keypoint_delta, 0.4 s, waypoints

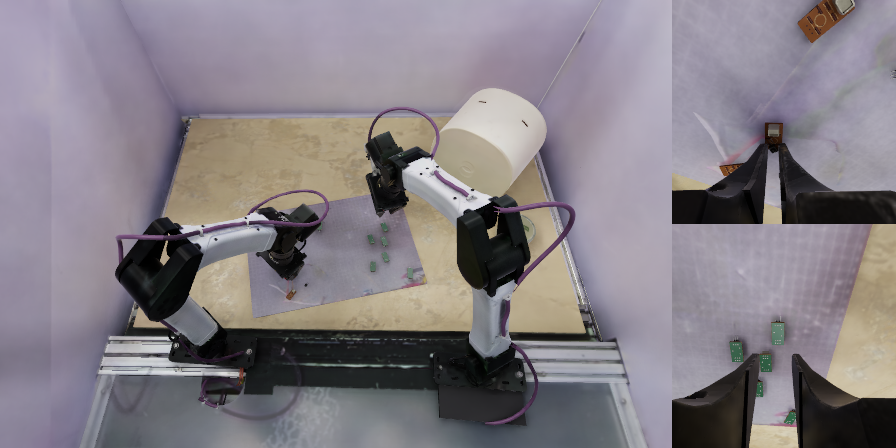R 103 837 506, -9 94 32, 96 0 26, 25. L -144 895 353, -17 97 15, 70 1 72, 7. Camera 915, -3 87 48, 100 3 0

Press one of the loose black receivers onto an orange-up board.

R502501499492499499501501501 L498489498520497520499501499
